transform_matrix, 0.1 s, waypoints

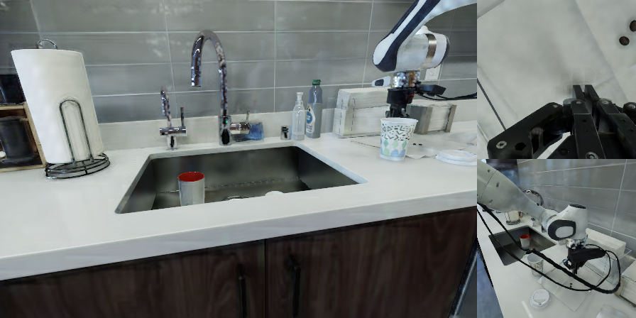R 595 -337 25, 0 -1 -100, -78 63 -1, 8. Camera 123 531 231, 85 -43 -32, -46 -89 -4
matrix: -0.630 -0.777 0.001 0.595 -0.777 0.630 -0.007 -0.337 0.005 -0.005 -1.000 0.025; gripper: 0.008

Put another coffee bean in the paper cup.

matrix: -0.636 -0.771 -0.008 0.573 -0.771 0.636 0.002 -0.292 0.004 0.007 -1.000 0.095; gripper: 0.000
